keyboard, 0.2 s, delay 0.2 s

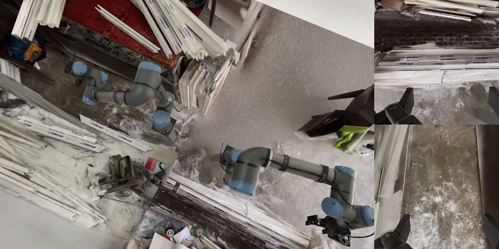R -768 1267 606, -45 87 20, 41 0 91, 87. L 676 1079 -339, -22 87 -43, -89 -1 45, 87. Camera 1518, 0 98 20, 100 0 0

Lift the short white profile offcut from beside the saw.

R> a23 f9 s58 q1
